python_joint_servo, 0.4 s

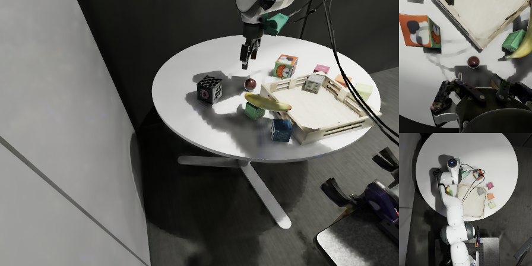R joints 6 61 -4 -55 4 116 -30, 784 55 113, 1 1 -100, -55 83 0, 87. Camera 148 540 530, 65 -25 -72, -42 -90 -7
arm.servo_j([0.107, 1.065, -0.066, -0.957, 0.075, 2.024, -0.525])
arm.gripper.move(0.087)

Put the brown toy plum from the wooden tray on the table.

arm.servo_j([0.110, 1.026, -0.069, -1.018, 0.066, 2.036, -0.526])
